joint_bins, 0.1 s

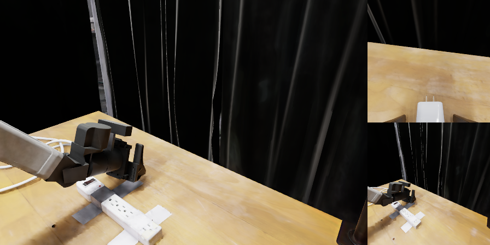R joints 4 146 94 29 -7 -3, 640 61 19, 90 19 -39, 21 -98 1, 73. Camera 278 -422 456, 70 56 -43, 63 -78 1

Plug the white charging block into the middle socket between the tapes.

128 128 128 128 128 128 254
